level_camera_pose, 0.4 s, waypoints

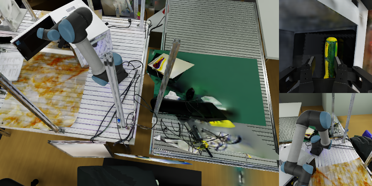R -545 1365 1169, 66 70 28, -52 69 -51, 38. Camera 1472, 0 89 45, 100 0 0
R364841542566570528448569449038

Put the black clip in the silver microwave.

R340826520565571527448568448039
